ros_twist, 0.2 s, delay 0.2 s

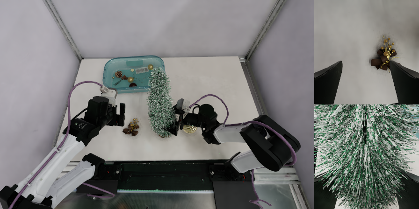R 219 -6 134, 21 97 -7, 98 -22 -3, 84. L 231 231 154, 73 -13 -67, -17 -99 0, 83. Camera -125 11 855, 51 3 -86, 1 -100 -3

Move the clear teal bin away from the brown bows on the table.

right_twist: {linear: {x: -0.026, y: -0.106, z: 0.008}, angular: {x: -0.03, y: 0.02, z: 0.04}}
right_gripper: {position: 0.084}
left_twist: {linear: {x: 0.000, y: 0.000, z: 0.000}, angular: {x: 0.00, y: 0.00, z: 0.00}}
left_gripper: {position: 0.084}
